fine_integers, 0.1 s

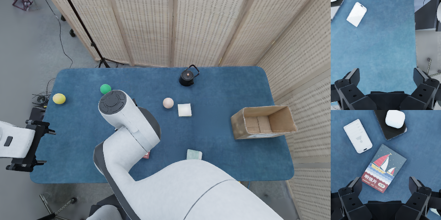R 399 147 184, 1 0 -100, 49 -87 1, 75. L 285 405 325, 3 0 -100, -100 -1 -3, 85. Camera 263 8 833, 36 4 -93, 11 -99 0
39918,14683,18390,30332,7890,168,7478,28460,40469,32536,-22192,21982,-386,8497

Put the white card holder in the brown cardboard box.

41420,19403,15607,29049,11765,48,7500,27137,42706,32598,-22188,22173,-132,8498
